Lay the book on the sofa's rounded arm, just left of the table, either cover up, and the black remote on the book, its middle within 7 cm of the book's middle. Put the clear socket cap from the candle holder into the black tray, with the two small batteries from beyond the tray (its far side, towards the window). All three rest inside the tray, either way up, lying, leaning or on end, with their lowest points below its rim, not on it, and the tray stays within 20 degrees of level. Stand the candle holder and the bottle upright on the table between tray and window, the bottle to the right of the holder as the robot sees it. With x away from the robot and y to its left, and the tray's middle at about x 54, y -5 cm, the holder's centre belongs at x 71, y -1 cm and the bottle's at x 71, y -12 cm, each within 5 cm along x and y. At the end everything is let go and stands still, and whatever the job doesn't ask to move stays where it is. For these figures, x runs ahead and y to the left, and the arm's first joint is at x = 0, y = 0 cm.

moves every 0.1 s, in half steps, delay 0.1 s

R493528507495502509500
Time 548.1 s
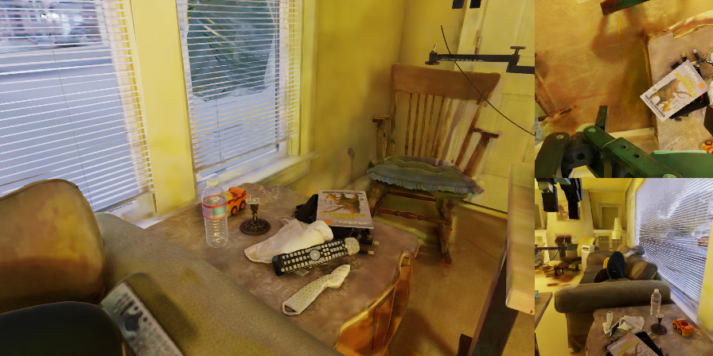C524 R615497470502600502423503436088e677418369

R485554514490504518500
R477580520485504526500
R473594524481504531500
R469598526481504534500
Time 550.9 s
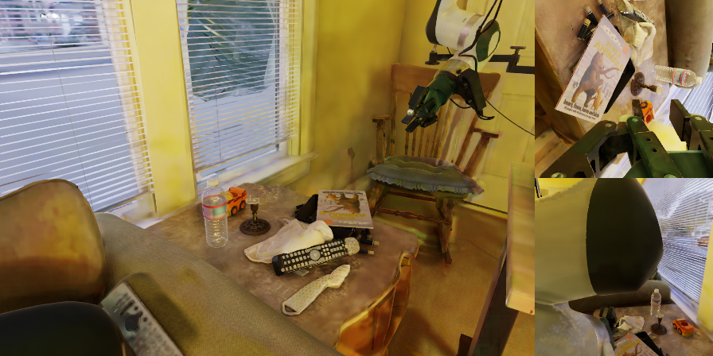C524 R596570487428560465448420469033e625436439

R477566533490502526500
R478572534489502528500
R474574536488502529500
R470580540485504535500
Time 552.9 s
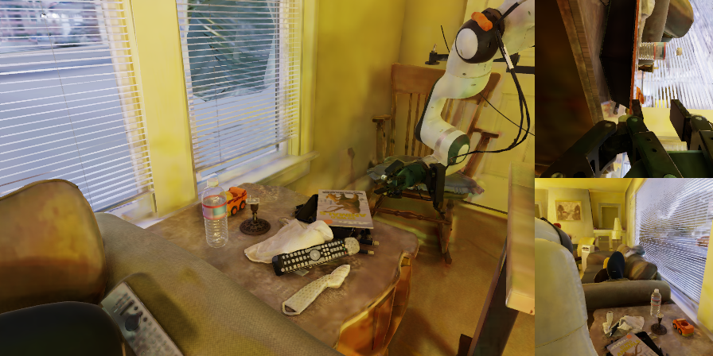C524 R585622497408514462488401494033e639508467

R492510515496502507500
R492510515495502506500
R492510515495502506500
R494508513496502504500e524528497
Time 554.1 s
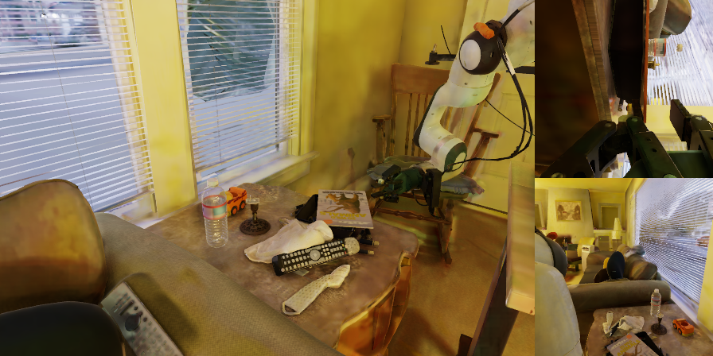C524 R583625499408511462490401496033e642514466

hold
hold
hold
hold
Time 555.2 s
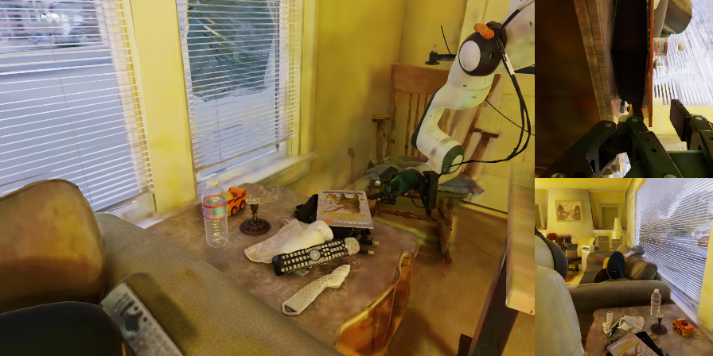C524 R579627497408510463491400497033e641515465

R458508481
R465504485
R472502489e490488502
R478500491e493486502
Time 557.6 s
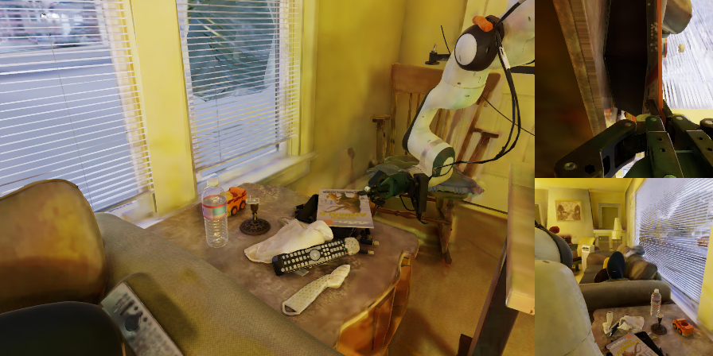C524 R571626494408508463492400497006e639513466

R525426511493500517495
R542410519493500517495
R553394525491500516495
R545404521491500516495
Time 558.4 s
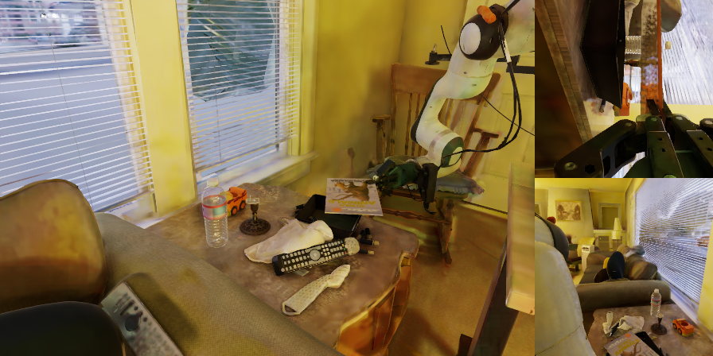C524 R578618497407507464493400496006e642507467

R503454497491498516495
R503458503492500515495
R505466507494500510495
R502480507495500506495
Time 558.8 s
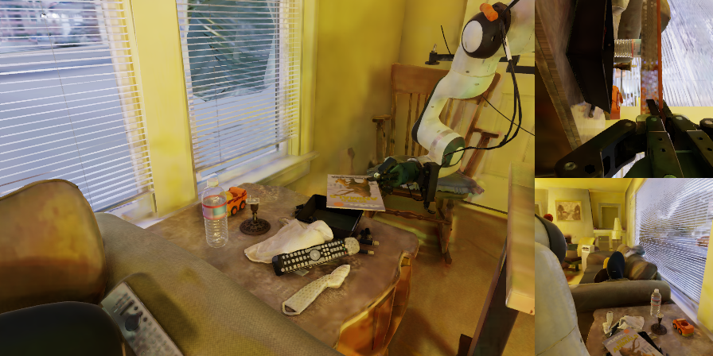C524 R579613496407501463500400499006e644506468

R499490504
R496498502
R494504500
R497504500
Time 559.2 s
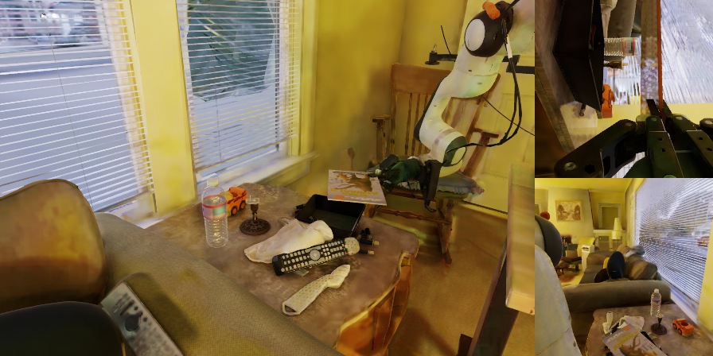C524 R579611496407499463501400500006e645506468

R499506501
R499506501
R500506500
R500506500
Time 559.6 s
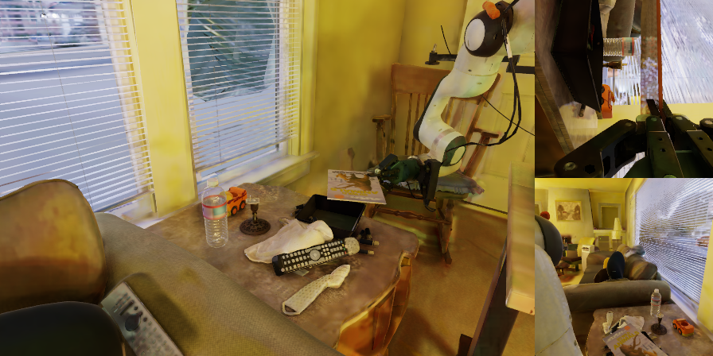C524 R578611497407499463501400501006e645506468

R500508497
R500508497
R500508497
R490496475
R479484452
R470470428501498499495
R464458414
R462446410506500500495
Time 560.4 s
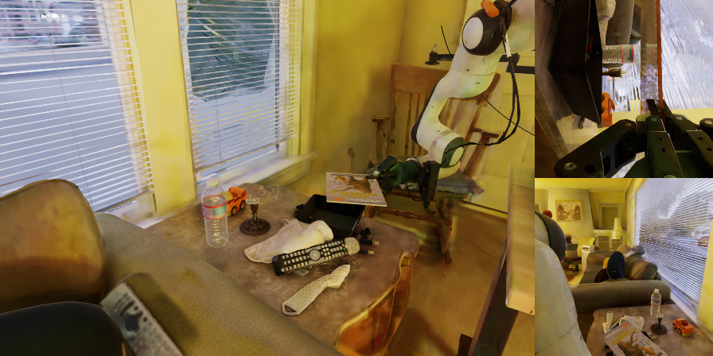C524 R575610489408498460501400503006e642503468

R472452432507502498495
R472450432507504498495
R472448429508506497495
R467446420507506498495
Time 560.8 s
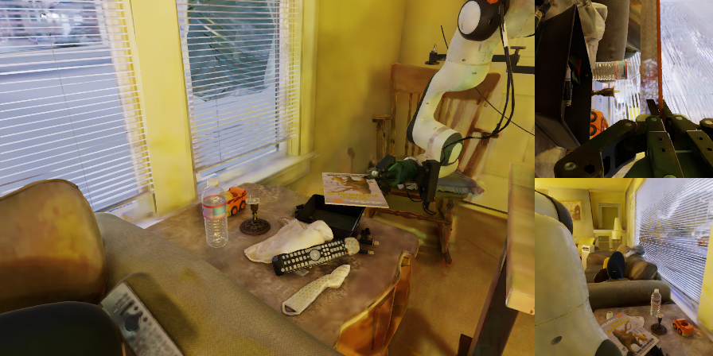C524 R571605479410497457502400503006e638495468

R473454434507506498495
R470454431507506498495
R467456428508508497495
R462454419508508497495
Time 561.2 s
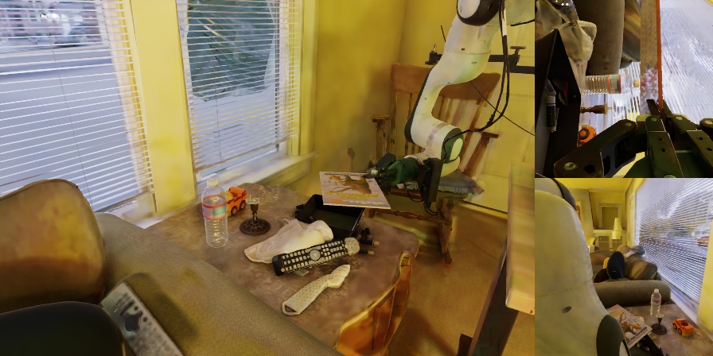C524 R567600469410497456502400503006e635488467

R469460432508508497495
R467462428508506497495
R467462426508506497495
R464462417508506497495e488434484
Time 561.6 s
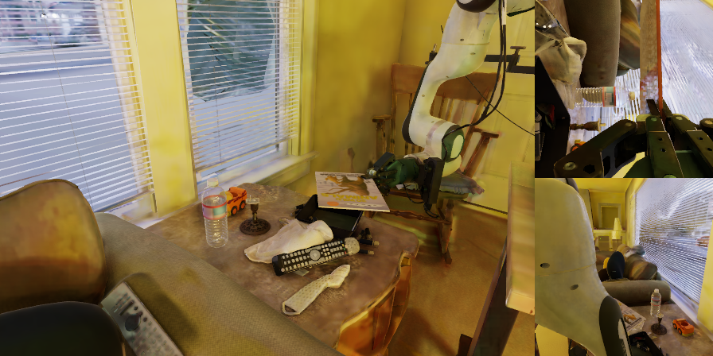C524 R562596459410497456502400502006e632482466

R470468431508506497495e493442486
R470472428508506497495
R470474425508506497495
R465474416508506497495
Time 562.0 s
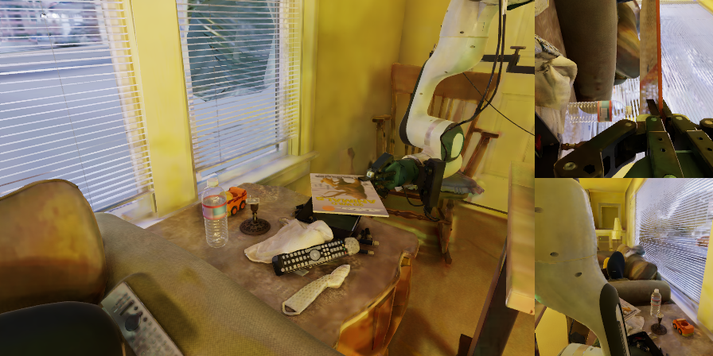C524 R557593448411497455503400502006e630478464

R470478428508504497495
R468482424508504497495
R468484421508504497495
R465486413508504497495
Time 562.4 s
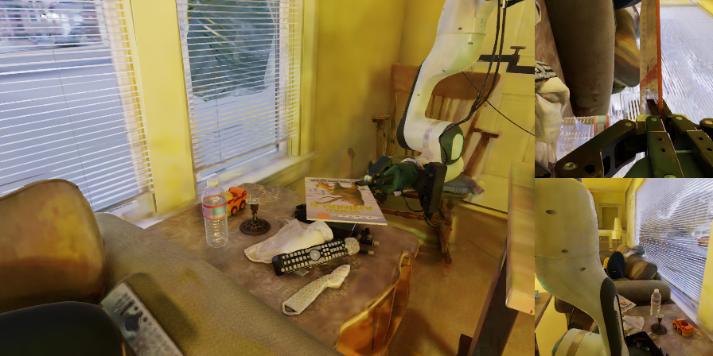C524 R552592436411496455503400502006e626476463

R473488428508504497495
R473490425508502497495
R471490424508502497495
R466490414508502497495
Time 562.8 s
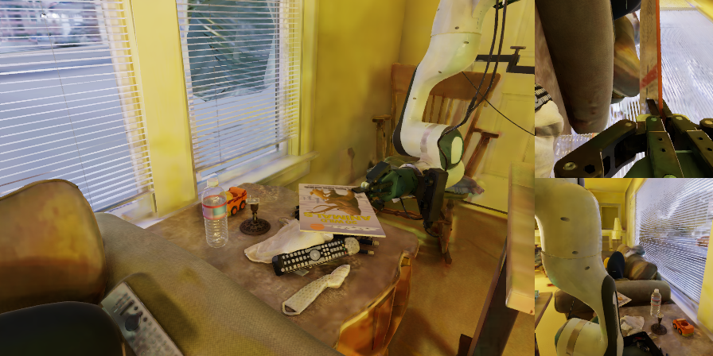C524 R548591426411496454504400502006e623475462

R473492428508502497495
R471494424508502497495
R471496421510502495495
R468496413508502497495
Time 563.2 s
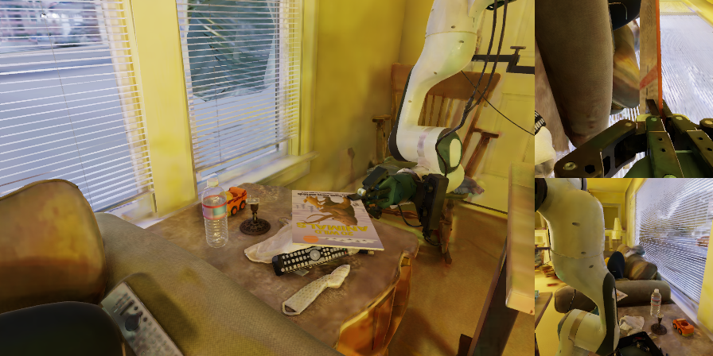C524 R543591416412496453503400502006e619475460

R474498426508502497495
R474500421508502497495
R472502420508502497495
R469502408507502498495
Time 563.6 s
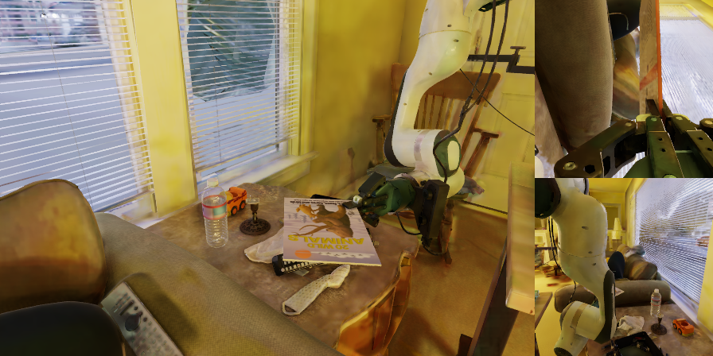C524 R538590405412497452503400501006e615476458

R477504423507502498495
R475504419507502498495
R474506418507502498495
R469504411507502498495
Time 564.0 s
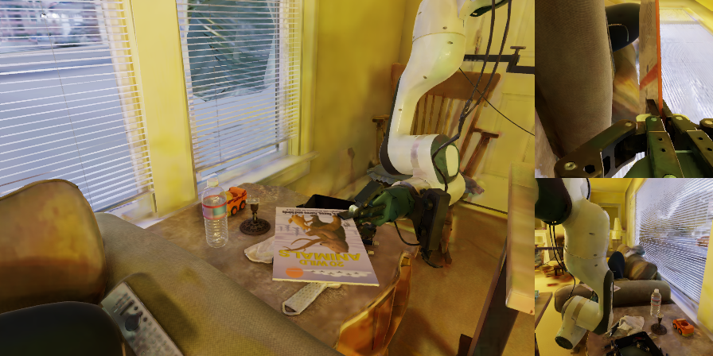C524 R534590394413496451504400501006e611478456

R476504425508500497495
R477504421508500497495
R474504418508500497495
R470504410507500498495
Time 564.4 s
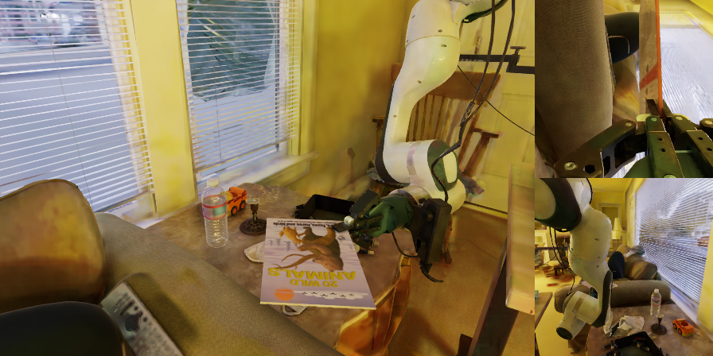C524 R529590383413496450504400500006e606480453

R477504423507500498495
R475506419507500498495
R472508420508500497495
R465508413508500497495
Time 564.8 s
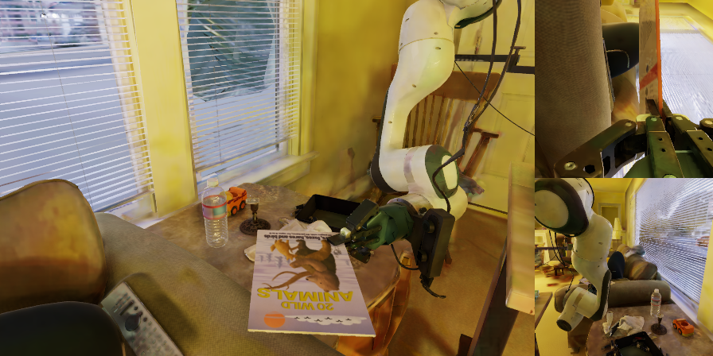C524 R525589372414496449504400500006e601482450

R471508427507500498495
R470514423507500498495
R468522421507500498495
R468526421507500498495
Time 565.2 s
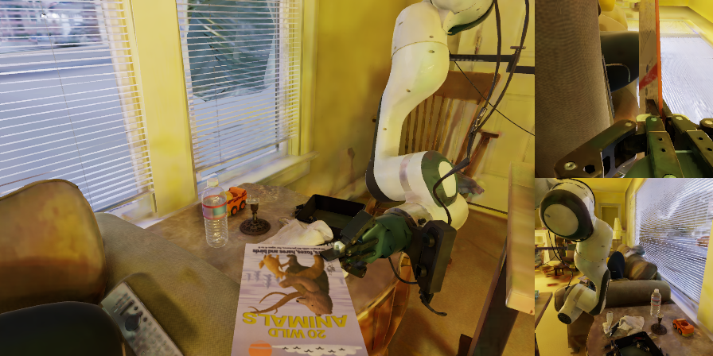C524 R520590360415496448504400500006e596487446

R470536428507500498495
R474544442507502498495
R479546457507502498495
R485546471507504498495e479536476
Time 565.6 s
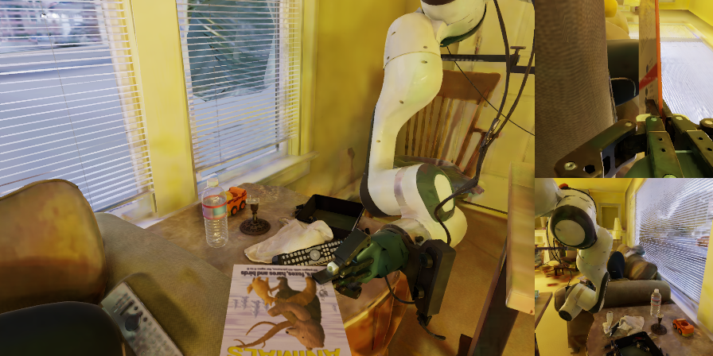C524 R516594352415496447505400500006e592492442

R489542479507504498495e483530480
R493538486507502498495
R496530489507502498495
R498526493507502498495
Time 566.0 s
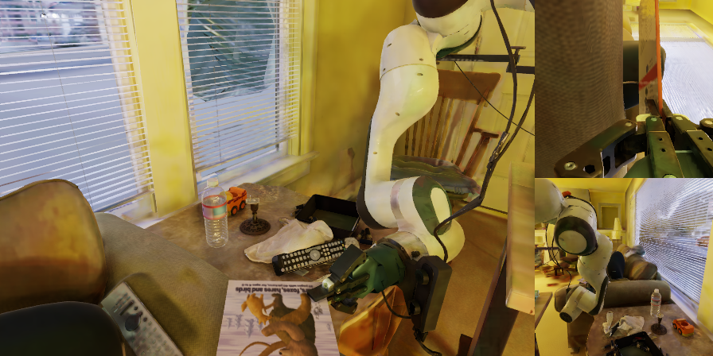C524 R515599351415496448504400500006e590496441

R501524493507502498495
R502524494505502497495
R504524493505502497495
R504524493
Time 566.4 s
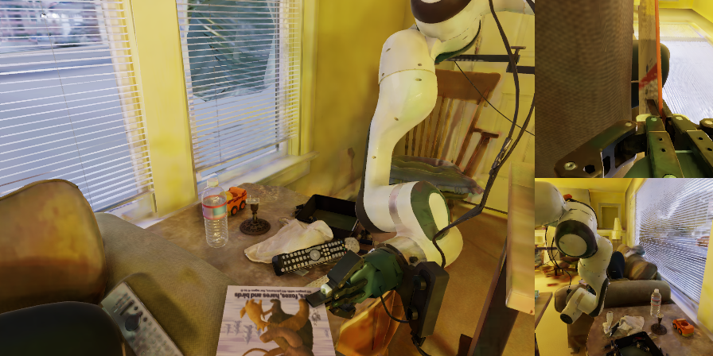C524 R515601351415497448504400500006e590498440

R504518493
R504512493e488498484
R502508491e486494485
R502504491
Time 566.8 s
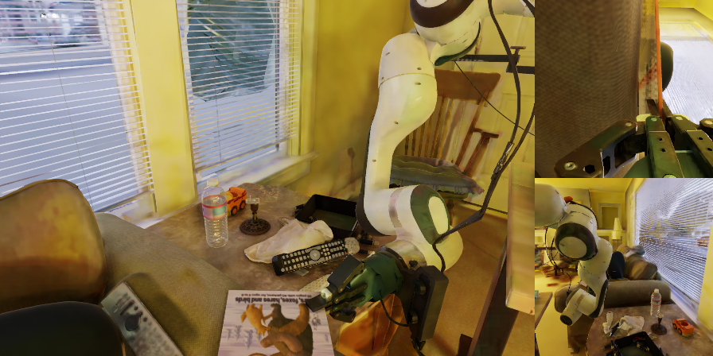C524 R515603351415498448503400499006e590499439

R501502493506502500517
R501502496504502501517
R503500497504502501516
R504500498504500501507
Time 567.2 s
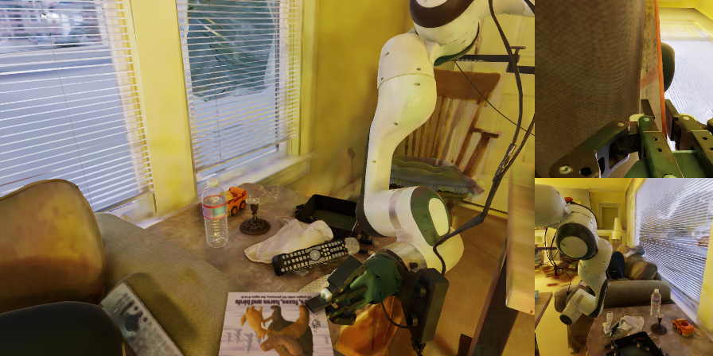C524 R515603350414498449503400499023e589499438

hold
R503498503
R502496504
R503496503
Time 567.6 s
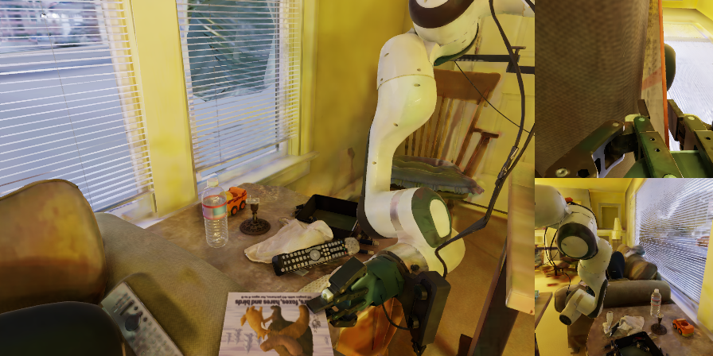C524 R515604350414498449504400497023e588499438

R501496501
R503496500
R504496498
R504498498
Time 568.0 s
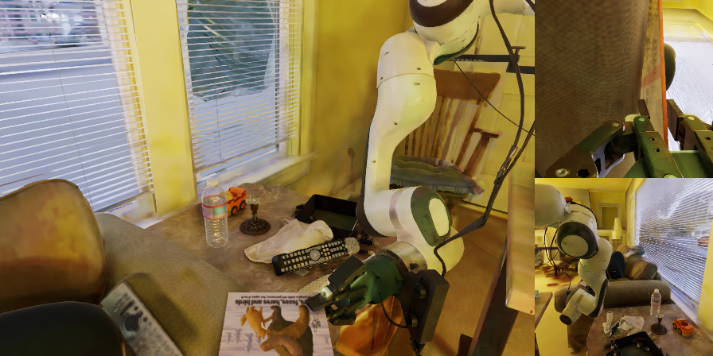C524 R515603350414498449504400497023e588499438

hold
hold
hold
hold
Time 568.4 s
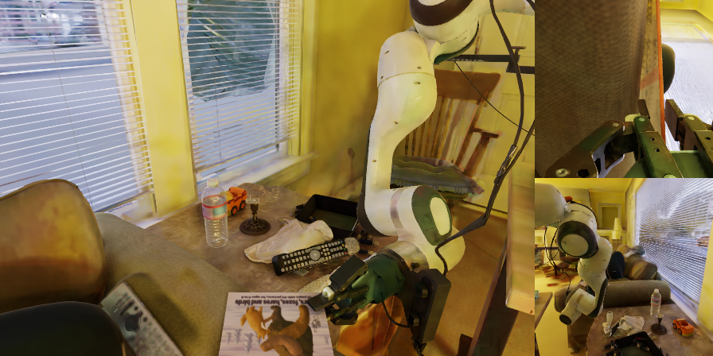C524 R515603350414499448504400497023e588498438

hold
R524500516
R549500530
R567498548505496497500
R577492560510492495500
R566484555511492496500
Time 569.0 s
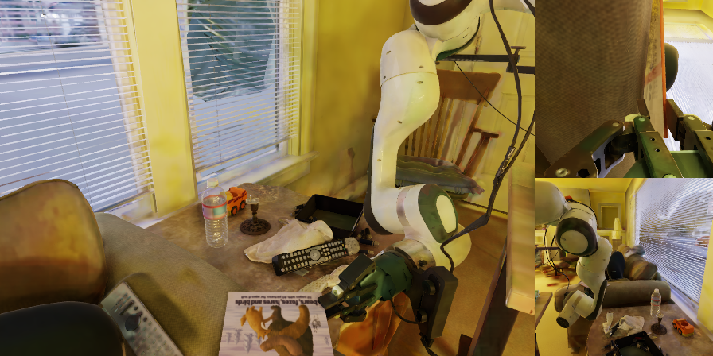C524 R523606356415503448500400494023e590494440

R548478558521484494500
R533478553531476490500
R524482551539470486500
R519480551543466482500
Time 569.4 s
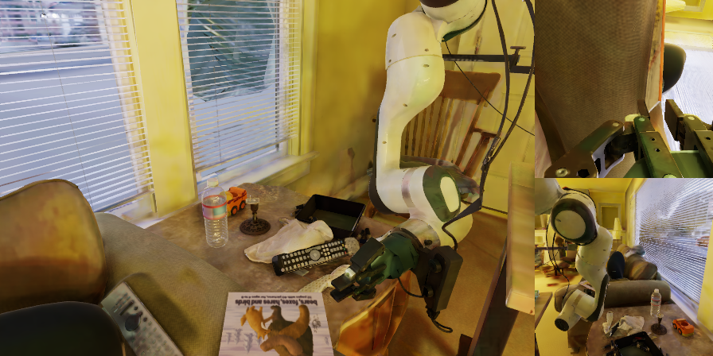C524 R527605365418512444497402482023e592484441

R519482551544464480500
R520486550544462477500
R521488548544462475500e499376432
R522492551544464475500
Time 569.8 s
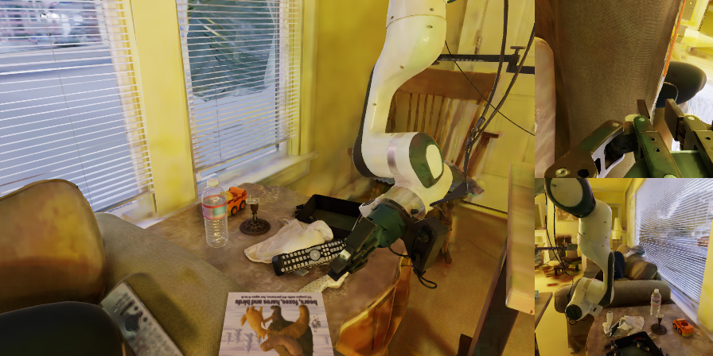C524 R527602374428532438494409460023e593467436

R523494552545464473500
R523498555545466473500
R524502561547466474500
R522506565547468474500
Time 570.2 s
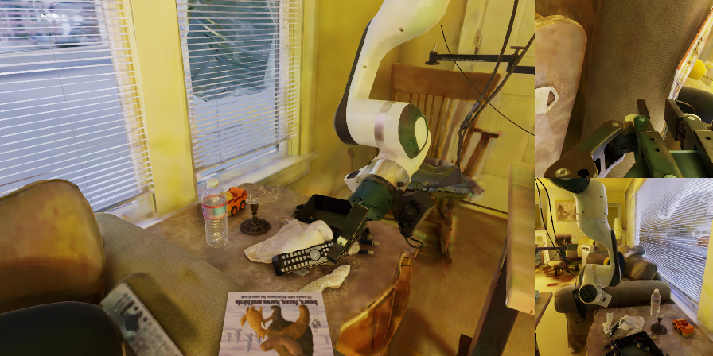C524 R529601382444555438493423437023e593452425

R523510571547470474500
R519514575547470474500
R515518580547470474500
R509522583548472476500
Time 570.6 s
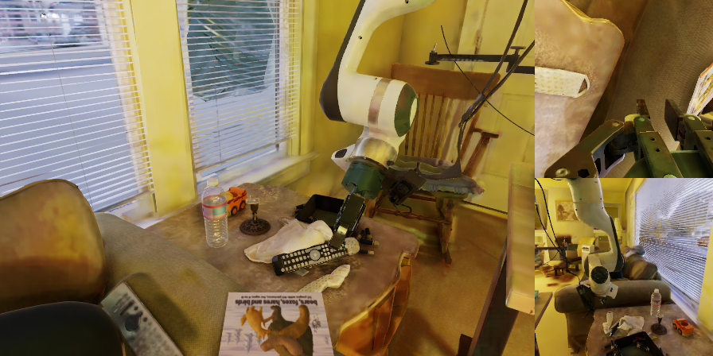C524 R531601390458571444496437423023e594446418

R507526586548472476500
R504528586548472479500
R503532591548474479540
R501532592550474480540
